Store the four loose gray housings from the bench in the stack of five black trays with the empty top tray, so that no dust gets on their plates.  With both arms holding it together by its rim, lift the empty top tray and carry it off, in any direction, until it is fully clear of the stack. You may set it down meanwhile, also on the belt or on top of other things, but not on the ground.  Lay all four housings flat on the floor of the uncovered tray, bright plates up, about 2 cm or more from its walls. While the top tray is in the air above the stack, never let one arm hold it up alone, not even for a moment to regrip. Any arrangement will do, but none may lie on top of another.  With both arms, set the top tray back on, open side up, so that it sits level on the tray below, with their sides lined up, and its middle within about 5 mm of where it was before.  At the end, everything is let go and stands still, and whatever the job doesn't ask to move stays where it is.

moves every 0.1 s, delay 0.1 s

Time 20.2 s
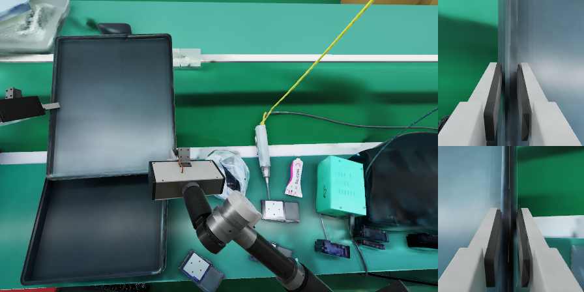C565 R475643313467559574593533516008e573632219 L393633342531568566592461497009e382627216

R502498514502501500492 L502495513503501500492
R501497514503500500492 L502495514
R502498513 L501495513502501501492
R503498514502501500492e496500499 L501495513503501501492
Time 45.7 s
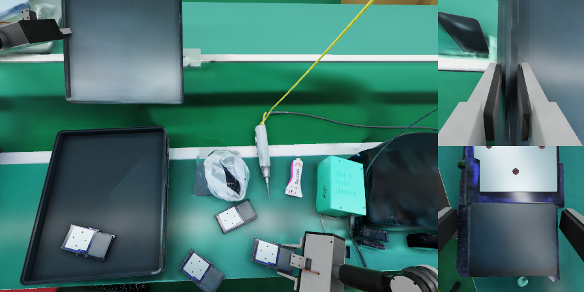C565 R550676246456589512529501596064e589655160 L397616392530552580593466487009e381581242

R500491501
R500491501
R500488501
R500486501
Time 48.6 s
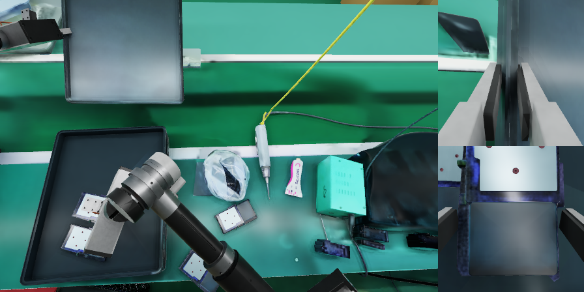C565 R438644272455589510522500598064e539616221 L397616392530552580593466487009e381581242

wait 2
R498506500
R496512500
R496514500
R496513501
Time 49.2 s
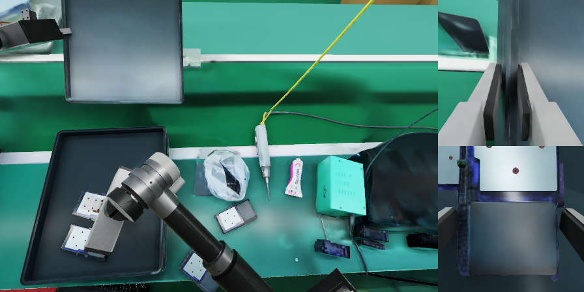C565 R437647274455589511523500597064e539616220 L397616392530552580593466487009e381581242

R496513500499499500490
R497509500e503499503
R497509500e503499503
R497512502
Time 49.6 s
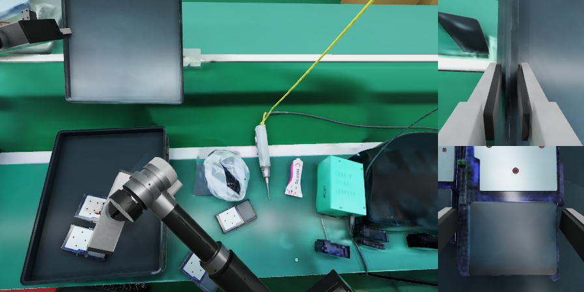C565 R435653273455589509521501598064e539617220 L397616392530552580593466487009e381581242

R496513501
R496514500
R495514500
R497509499
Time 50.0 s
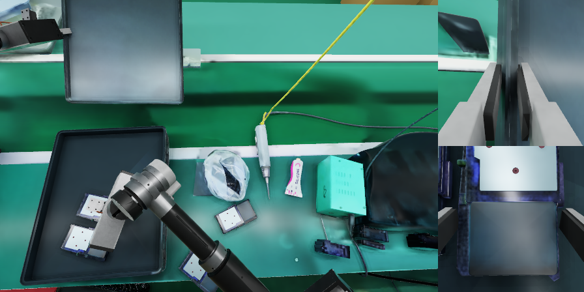C565 R433657274455589510522501598064e538617219 L397616392530552580593466487009e381581242

R500508500
R502510502
R502508501e506501503
R500506500e505500503
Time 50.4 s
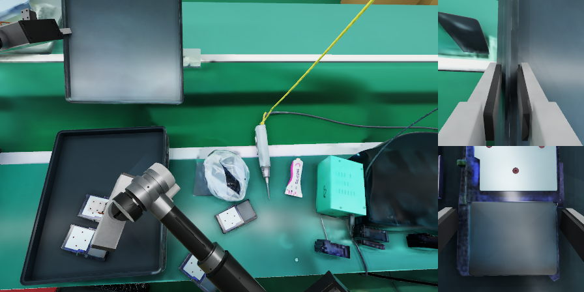C565 R433660274455589510521500598064e538618219 L397616392530552580593466487009e381581242

R501503501500500500514
R500501500500500500507
hold
hold
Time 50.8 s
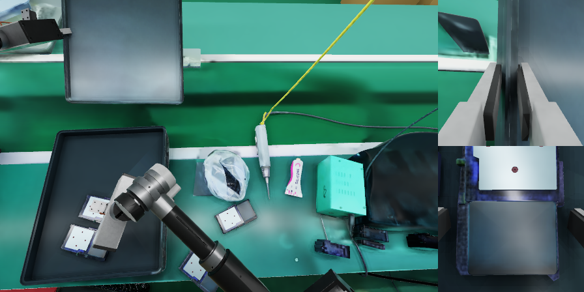C565 R433661274454589509522501598072e539617219 L397616392530552580593466487009e381581242

hold
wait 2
R499494499
R498488499
R498486500
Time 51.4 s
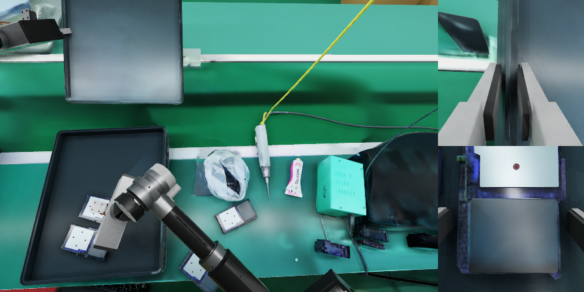C565 R434661273455589509521501598071e539617220 L397616392530552580593466487009e381581242

R502487500
R505487501
R504491501
R504492500500501501506
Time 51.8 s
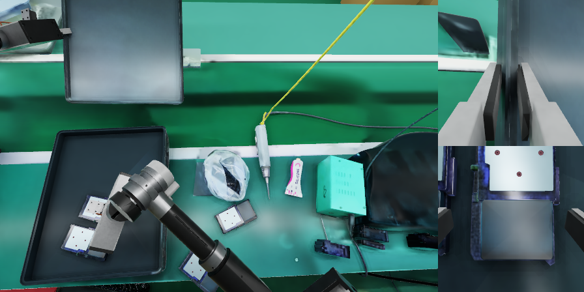C565 R434656273455589509521501598071e539616221 L397616392530552580593466487009e381581242

R505489499500501501506
R505487500
R504486500
R504487499
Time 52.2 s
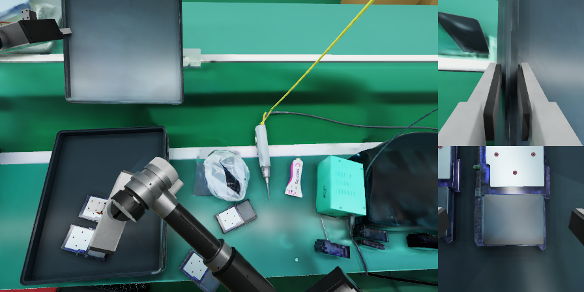C565 R436652273455589509522501598076e541616222 L397616392530552580593466487009e381581242

R504489499
R504488500
R504487500
R504486499
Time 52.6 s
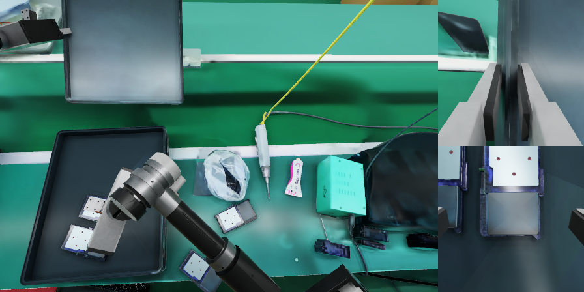C565 R438646273455589509522501598076e542615223 L397616392530552580593466487009e381581242

R504486499
R504486500
R504488500
R502493500
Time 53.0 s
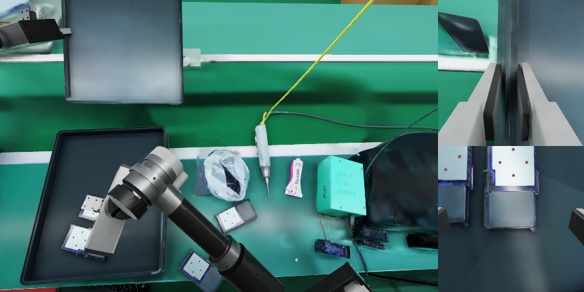C565 R440640272455589509522501598076e542614224 L397616392530552580593466487009e381581242

hold
hold
hold
R505502501500498499500e502500501
R520509502502495495500e509504502
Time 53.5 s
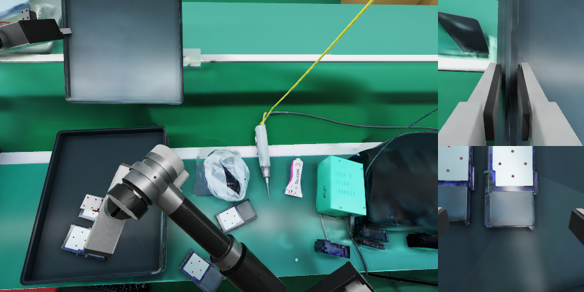C565 R441640273455589509522501598076e543614225 L397616392530552580593466487009e381581242

R539516504504490491500e518508503
R555522504504486488500e526512503
R568526503504484486500e533514502
R577529500503481484500e538516501
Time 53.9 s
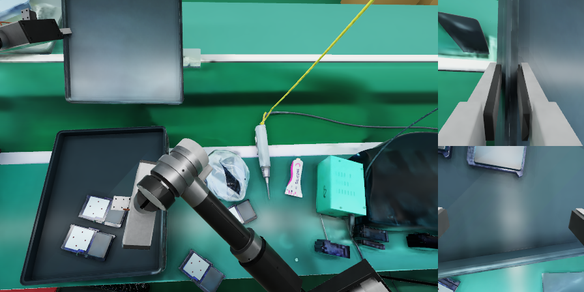C565 R463647275469595507500492600076e553617227 L397616392530552580593466487009e381581242

R581528497501480483500e539515500
R579524494500481484500e538514498
R573520491499483486500e536513496
R563516490498485488500e532511495
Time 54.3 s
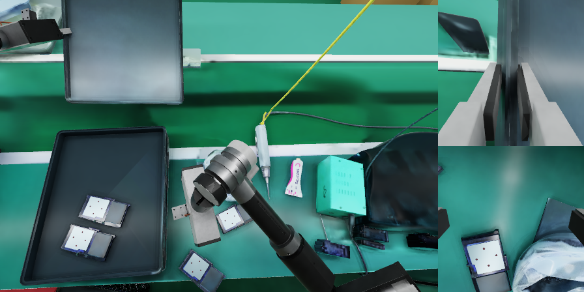C565 R496657273491600503468495595076e568623227 L397616392530552580593466487009e381581242

R549512491497488491500e524508496
R528506495498493495500e514504498
R510503498e506502499
hold
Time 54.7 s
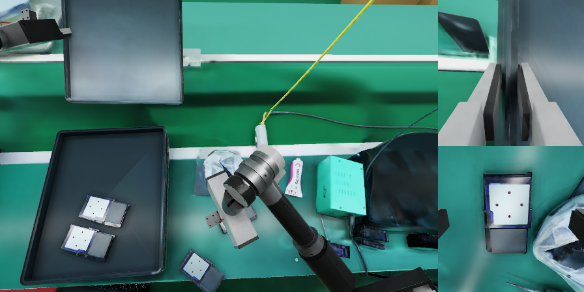C565 R510661271500600499457500590076e576625226 L397616392530552580593466487009e381581242

hold
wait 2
R500506500
R500512500
R501514499
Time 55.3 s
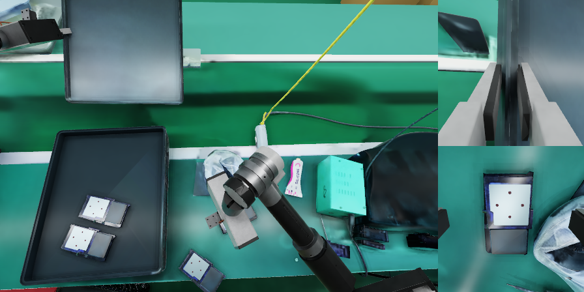C565 R510663271499600500456500590076e576626225 L397616392530552580593466487009e381581242

R501514500
R500514500
R500511499e497507492
R500511499e497507492
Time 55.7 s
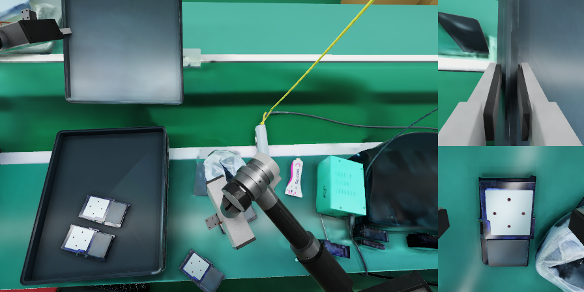C565 R510668271500600500456500590076e576628224 L397616392530552580593466487009e381581242

R500514499
R501514500
R500514500
R500514500
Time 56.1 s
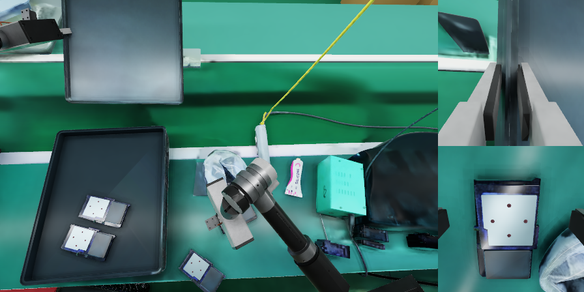C565 R509674271499600500456500590076e576631221 L397616392530552580593466487009e381581242

R501512500
R501511499
R500513499
R500514500
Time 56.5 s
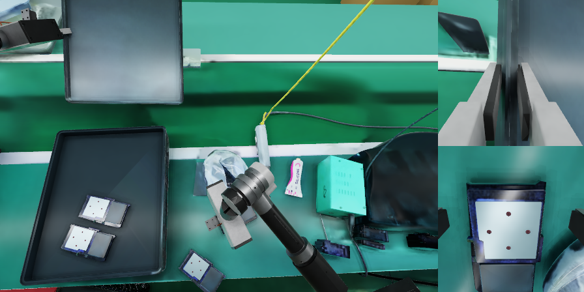C565 R510679271499600500456500590076e577632219 L397616392530552580593466487009e381581242

R501514500
R500510499
R500506499
R499504500
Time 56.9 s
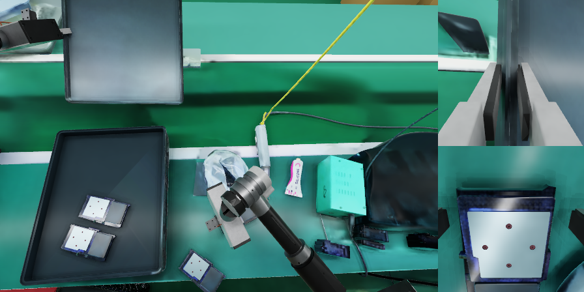C565 R510683271499600500456500590076e577633218 L397616392530552580593466487009e381581242

R499502500500499500460
R500501500500499500460
R500500500500500500460
R500500500500500500460
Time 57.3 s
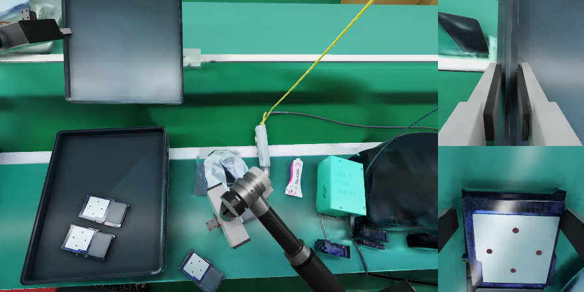C565 R510684271500600500456500590064e577634218 L397616392530552580593466487009e381581242

R500500500500500500460
R503500495
R506499490
R507499488
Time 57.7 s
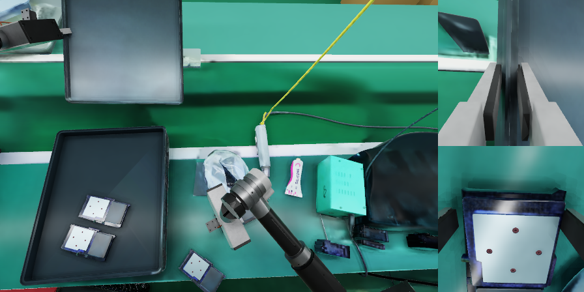C565 R511684270500600500456500590064e578635216 L397616392530552580593466487009e381581242

R507499488
R507499488
R504500492
R501500498500501500518
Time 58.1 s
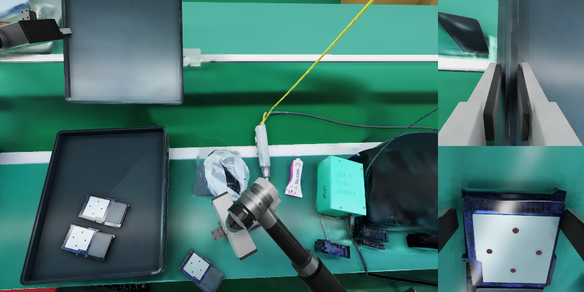C565 R514684265500600500456500590064e581637214 L397616392530552580593466487009e381581242

R500500500500500500518
R500500500500500500510
hold
hold
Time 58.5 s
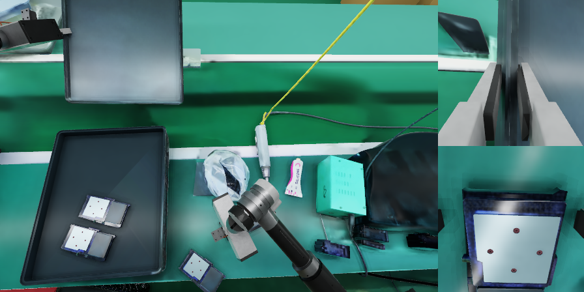C565 R514684265500600500456500590083e582637214 L397616392530552580593466487009e381581242

hold
R505498502498500504500
R510496504496500508500
R512495506496500509500
R508497504498500506500
R509499504497501506500
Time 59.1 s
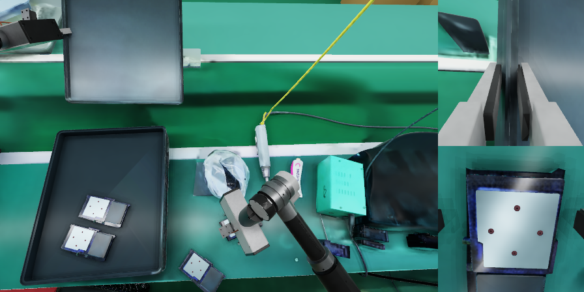C565 R517683266490599495456500590083e587637213 L397616392530552580593466487009e381581242

R511499505496500509500
R513498506496501509500
R514500506496501509500
R512502505496500509500
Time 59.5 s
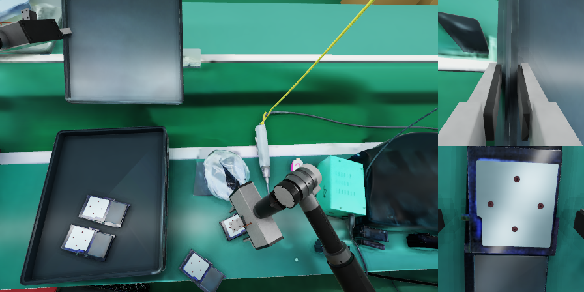C565 R521682268478597489456500590083e592638212 L397616392530552580593466487009e381581242

R513502505496500509500
R512503505496501509500
R512505505496501509500
R512506505496500509500
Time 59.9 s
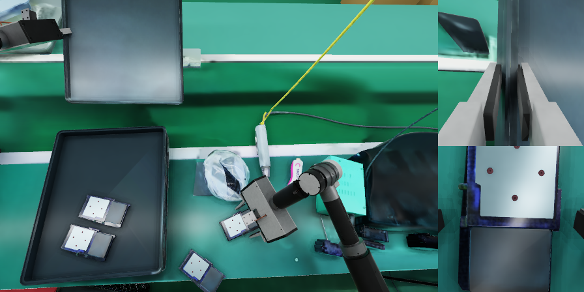C565 R526683271464592483456500590083e596638210 L397616392530552580593466487009e381581242

R508504504497500505500
R503502502498501501460
R501500500500500500460
R500500499500500500460
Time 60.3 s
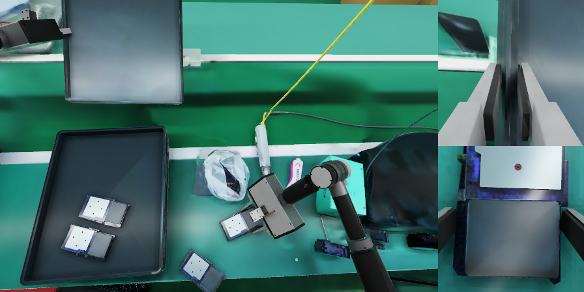C565 R529685272459589479456501590064e598638210 L397616392530552580593466487009e381581242

R500500500500500500460
R500500500500500500460
R500494500
R500488500
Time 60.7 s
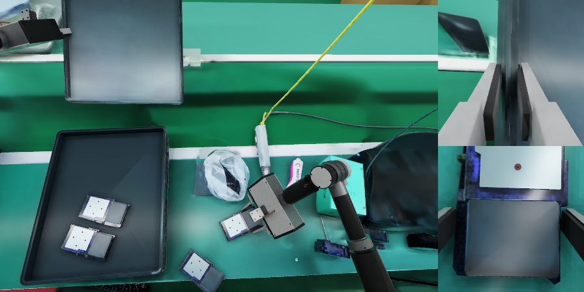C565 R529684272459589479456501590064e598638210 L397616392530552580593466487009e381581242

R500486501
R500486501
R500486501
R500486500
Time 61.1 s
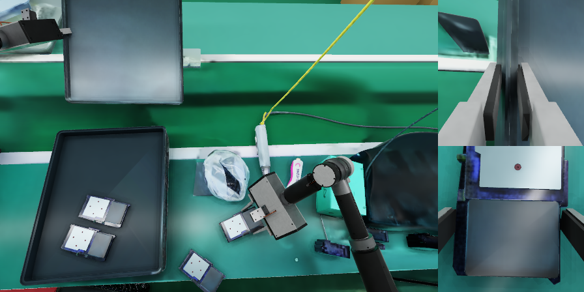C565 R529680271459589478456501590064e598637211 L397616392530552580593466487009e381581242

R500486501
R499486501
R499486500
R500486501
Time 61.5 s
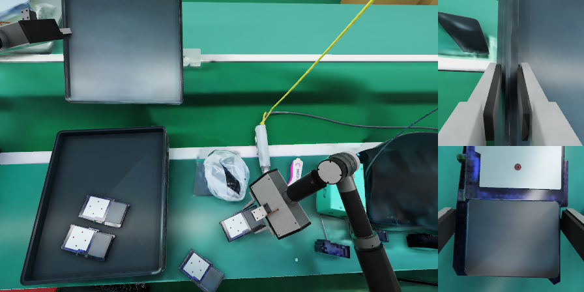C565 R529673271459589478456501590064e598636213 L397616392530552580593466487009e381581242

R500486501
R499486500
R499486500
R500486501
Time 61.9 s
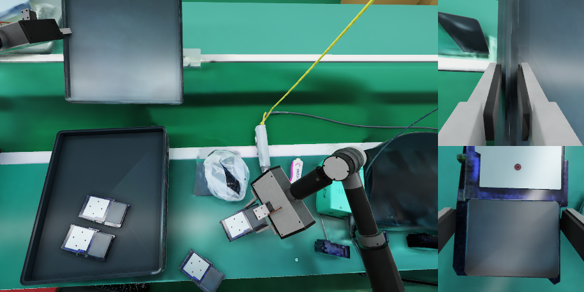C565 R529668271459589479456501590064e598635214 L397616392530552580593466487009e381581242

R500486501
R499491500
R499491500
R500487500
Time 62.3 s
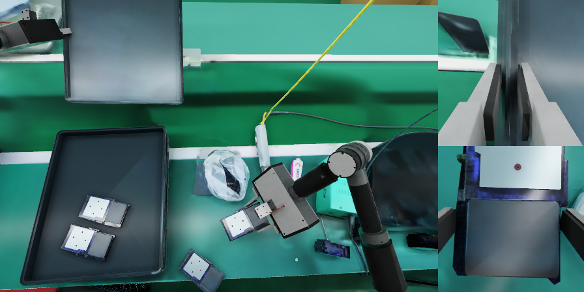C565 R529663271459589479456501590064e598633216 L397616392530552580593466487009e381581242

R500485501
R499486501
R499486500
R499486500
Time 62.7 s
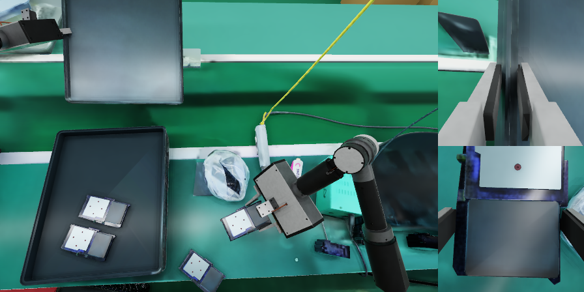C565 R529656271459589479456501590064e597631218 L397616392530552580593466487009e381581242

R499486500
R500491500
R500497501
hold
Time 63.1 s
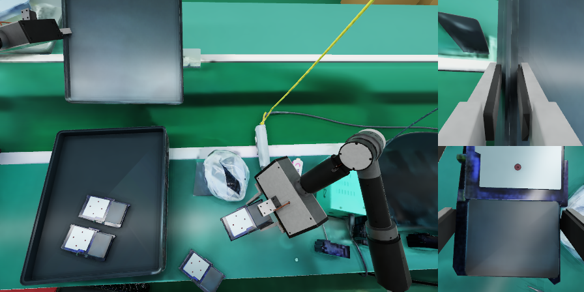C565 R529652271459589479456501590064e596630220 L397616392530552580593466487009e381581242

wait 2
R493500504500502501490e496499502
R474500516500507501490e482497507
R450500529499513501490e464493513
R429500537498518501490e449488517
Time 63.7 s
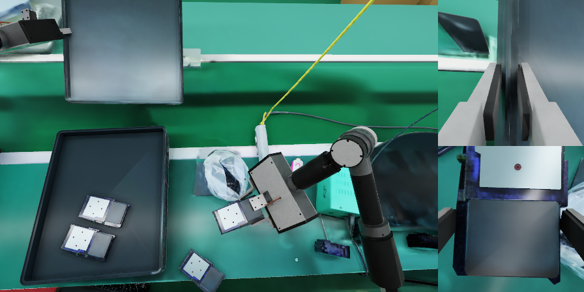C565 R520652276456588482464501593064e590629222 L397616392530552580593466487009e381581242

R414500538498520501490e438483516
R401499534498521501490e431478513
R397497527499520500490e428473509
R402498516500518498490e431472503
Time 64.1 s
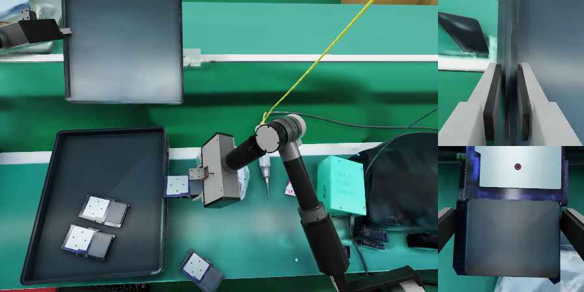C565 R483653292452588496496503600064e565622226 L397616392530552580593466487009e381581242

R410498507500516498490e437472498
R423498499501512499490e447475494
R441497495502508499490e461481493
R466498495502504500490e477489495
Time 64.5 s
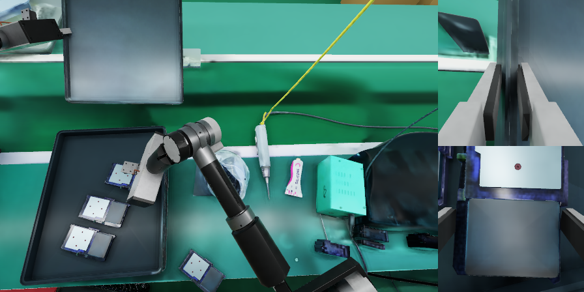C565 R445652293454589508520502598064e540611225 L397616392530552580593466487009e381581242

R486498496e491496497
R498500499
hold
hold
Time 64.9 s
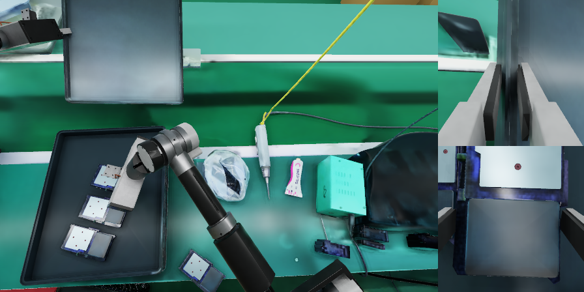C565 R441652292454589510521500598064e536609224 L397616392530552580593466487009e381581242

hold
hold
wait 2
R498506500
R496512501
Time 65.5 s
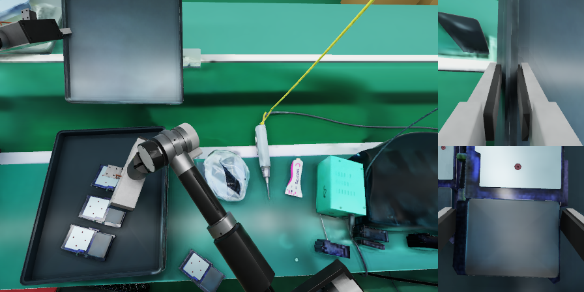C565 R441652293454588510522500598064e536609224 L397616392530552580593466487009e381581242

R495513500499500499490
R495513500
R495512501
R497507500
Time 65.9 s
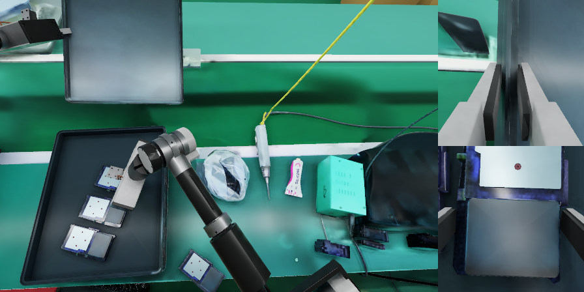C565 R440659294456589509522501597064e534608223 L397616392530552580593466487009e381581242

R500508500
R501511500
R501509499
R500505499
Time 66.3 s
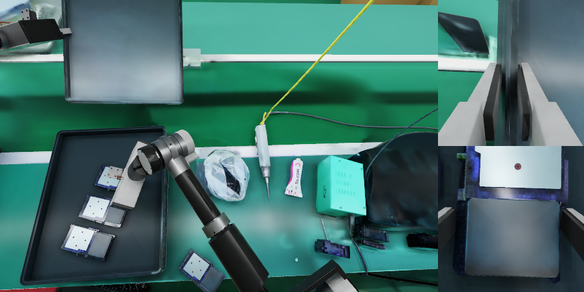C565 R439661294456589510522500598064e534608223 L397616392530552580593466487009e381581242

R500503499500500500514
R500500500500500500507
hold
hold
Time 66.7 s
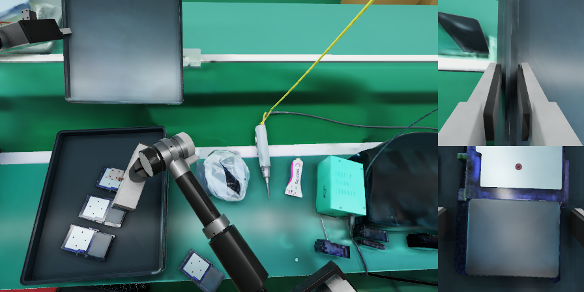C565 R440662294456589510522500598072e534609223 L397616392530552580593466487009e381581242

hold
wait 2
R500494500
R500488501
R499487502
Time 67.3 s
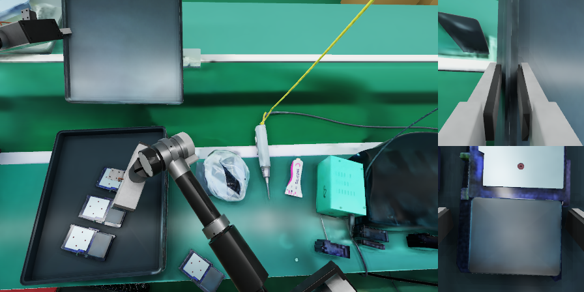C565 R440662293456589509522501598071e534609223 L397616392530552580593466487009e381581242

R502488501
R505488500e508501505
R503492499e508501504
R505492500500501500505
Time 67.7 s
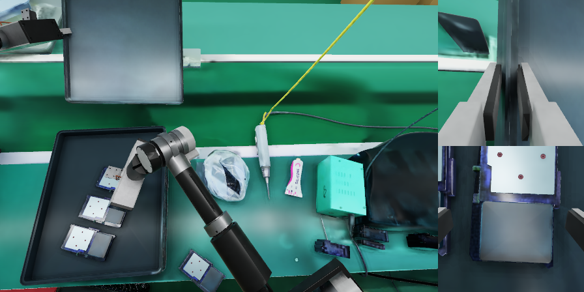C565 R440656293455589509522501598071e535608224 L397616392530552580593466487009e381581242

R505489500500501500505
R504487500
R504487499
R504487499
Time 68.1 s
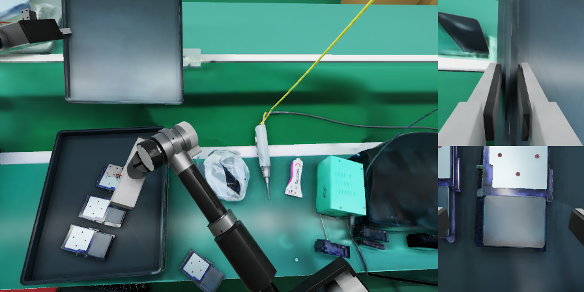C565 R442652293456589509522501598076e537608225 L397616392530552580593466487009e381581242

R504487500
R504486500
R504489500
R503489499
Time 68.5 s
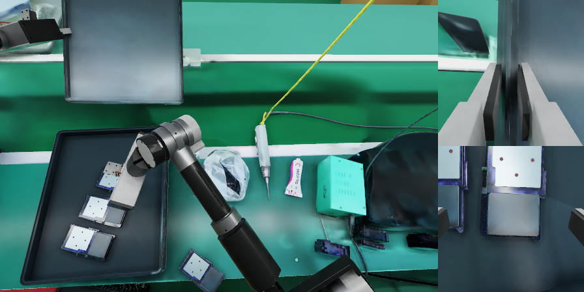C565 R444647292456589509522501598076e538607226 L397616392530552580593466487009e381581242

R504487499
R504486500
R504487500
R504487499
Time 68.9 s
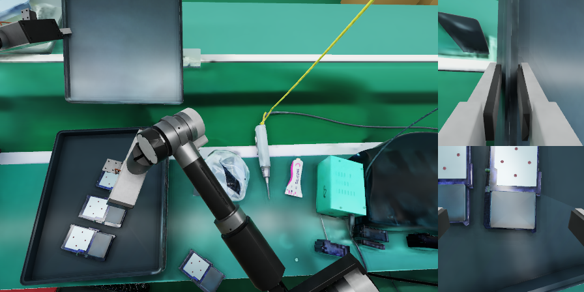C565 R446641292456589509522501598076e539606227 L397616392530552580593466487009e381581242

R504486499
R504486500
R504489500
R502495500
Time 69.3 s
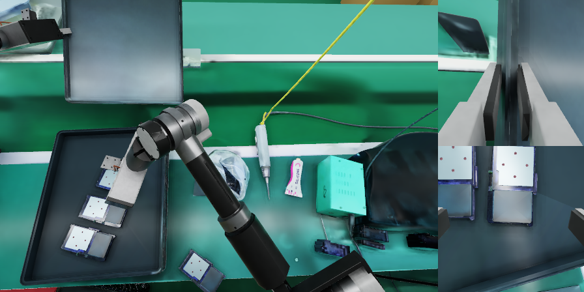C565 R448636292456589509522501598076e540605229 L397616392530552580593466487009e381581242

hold
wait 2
R502501501e502502500
R507504504501503501500e507508499
R515507509502506502500e515516498
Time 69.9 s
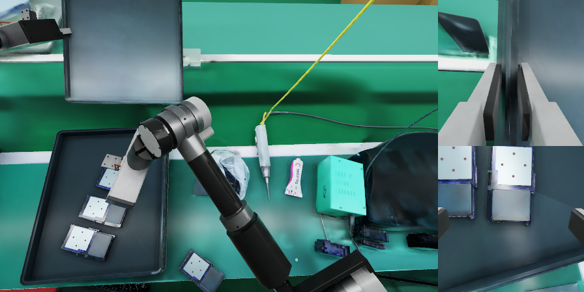C565 R449634293455588512524500597076e542607229 L397616392530552580593466487009e381581242

R524511511503508502500e522522496
R530516511504510502500e529528493
R536521509505511503500e536533489
R540525503505511503500e541538484
